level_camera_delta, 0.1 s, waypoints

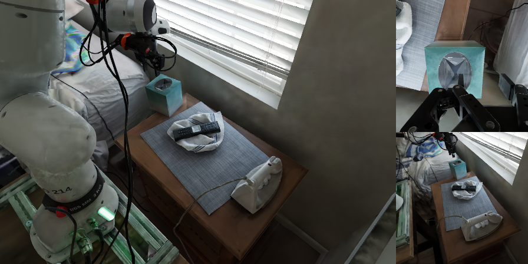R -194 605 856, -2 100 1, -84 -3 54, 56. Camera 792, 0 76 66, 100 0 0

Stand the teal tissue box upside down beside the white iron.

R505503510499501498501
